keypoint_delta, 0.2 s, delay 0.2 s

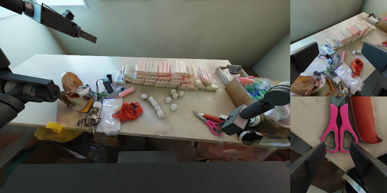R 444 565 195, -1 100 0, 75 1 66, 44. L -260 163 466, 48 65 58, 77 0 -64, 86. Base. Head 0 52. Camera 613, -2 79 61, 100 2 0

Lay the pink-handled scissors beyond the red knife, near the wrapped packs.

R498521500511500509490499491 L500500500500500500500500500
